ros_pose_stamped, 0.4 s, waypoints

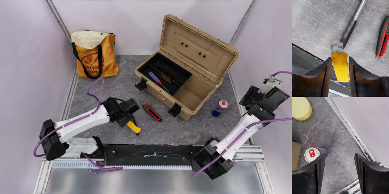R 199 -476 250, 69 -42 -59, -52 -85 -1, 56. L 146 144 127, 36 11 -93, 68 -71 18, 28. Camera -166 9 954, 49 3 -87, 1 -100 -3
right_pose: {position: {x: 0.1988, y: -0.4757, z: 0.2497}, orientation: {x: 0.858, y: -0.242, z: 0.437, w: 0.119}}
right_gripper: {position: 0.0558}
left_pose: {position: {x: 0.1459, y: 0.1438, z: 0.1268}, orientation: {x: 0.904, y: 0.383, z: 0.189, w: 0.018}}
left_gripper: {position: 0.0284}

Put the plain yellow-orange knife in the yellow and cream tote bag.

right_pose: {position: {x: 0.1990, y: -0.4759, z: 0.2500}, orientation: {x: 0.858, y: -0.241, z: 0.437, w: 0.119}}
right_gripper: {position: 0.0567}
left_pose: {position: {x: 0.2975, y: 0.2144, z: 0.2310}, orientation: {x: 0.857, y: 0.265, z: 0.441, w: 0.003}}
left_gripper: {position: 0.0176}
